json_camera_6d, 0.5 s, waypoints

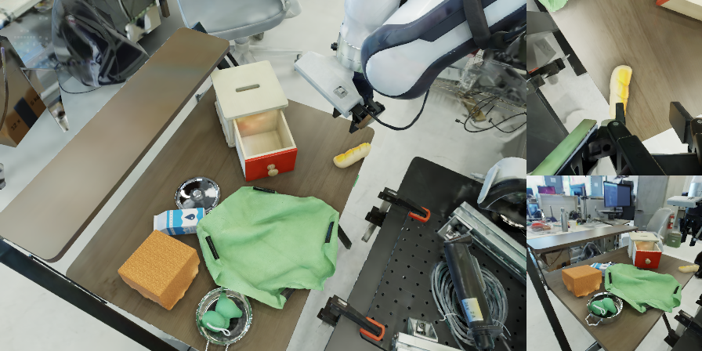R 170 -114 781, 3 52 86, -59 -68 43, 47. Camera 730, 0 -55 -84
{"arm": {"position": [0.170, -0.114, 0.781], "rotation": [-0.809, 0.513, -0.285, -0.587, -0.685, 0.433], "gripper": 0.047}}

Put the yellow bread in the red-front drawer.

{"arm": {"position": [0.206, -0.096, 0.811], "rotation": [-0.873, 0.408, -0.265, -0.487, -0.730, 0.480], "gripper": 0.047}}
